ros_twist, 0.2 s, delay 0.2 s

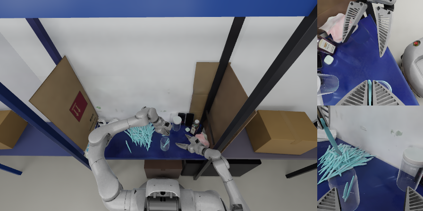R 482 -167 216, 63 57 -53, 67 -74 0, 107. L 488 -50 306, 3 -41 -91, -90 38 -20, 5. Camera -74 7 1358, 63 2 -77, 2 -100 -1

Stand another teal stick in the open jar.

right_twist: {linear: {x: 0.000, y: 0.000, z: 0.000}, angular: {x: 0.00, y: 0.00, z: 0.00}}
right_gripper: {position: 0.108}
left_twist: {linear: {x: 0.044, y: 0.019, z: -0.154}, angular: {x: -0.25, y: 0.34, z: 0.42}}
left_gripper: {position: 0.002}
